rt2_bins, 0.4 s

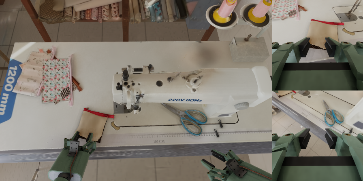R 623 -293 94, 53 37 -76, 57 -82 0, 38. L 741 149 24, 73 -13 -67, -17 -99 0, 38. Camera 586 -10 793, 40 -6 -92, -7 -100 4

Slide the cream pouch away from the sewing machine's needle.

0 128 128 128 128 128 128 119 127 145 128 128 128 128 119
